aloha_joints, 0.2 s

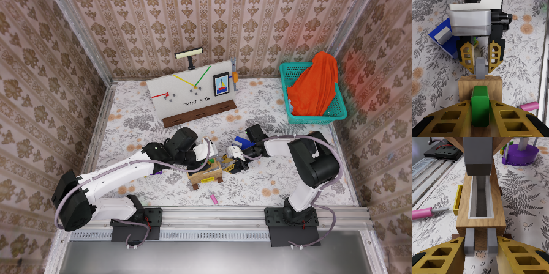R joints 23 99 40 -13 -64 -70, 196 -50 64, -25 87 -43, 96 28 0, 26. L joints -54 70 49 -29 15 18, 176 19 161, 19 -65 -74, -96 -28 0, 14. Camera -165 4 949, 49 2 -87, 0 -100 -3
[-0.938, 1.226, 0.862, -0.498, 0.260, 0.313, 0.15, 0.402, 1.727, 0.695, -0.220, -1.109, -1.221, 0.28]

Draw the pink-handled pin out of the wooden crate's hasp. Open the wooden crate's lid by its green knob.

[-0.882, 1.160, 0.956, -0.717, 0.289, 0.374, 0.12, 0.387, 1.723, 0.690, -0.224, -1.114, -1.223, 0.18]
